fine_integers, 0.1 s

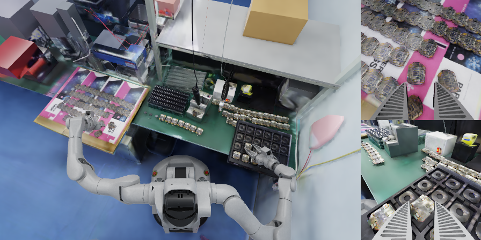R 356 -492 82, 71 35 -62, 47 -88 4, 50. L 529 606 84, 39 5 -92, 12 -99 0, 58. Camera -105 -6 1406, 46 0 -89, 0 -100 -1
35606,-49155,8164,-25887,-6738,-12782,4977,52883,60645,8388,-30444,-1755,-6306,5757

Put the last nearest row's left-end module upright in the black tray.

35606,-49155,8164,-25879,-6739,-12770,4442,54348,61984,8499,-30482,-1836,-6536,5787
